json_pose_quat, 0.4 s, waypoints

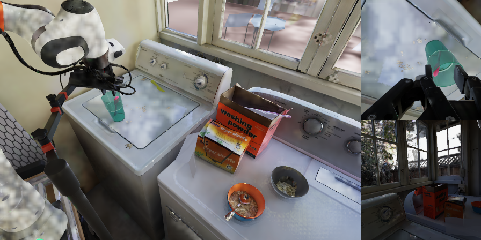R 366 235 249, 11 32 -94, -80 59 11, 32. Camera 235 -459 685, 41 62 -67, 83 -56 0
{"arm": {"position": [0.366, 0.235, 0.249], "rotation": [0.121, -0.433, 0.885, 0.122], "gripper": 0.032}}

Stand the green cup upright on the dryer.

{"arm": {"position": [0.328, 0.327, 0.225], "rotation": [0.152, -0.591, 0.787, 0.089]}}
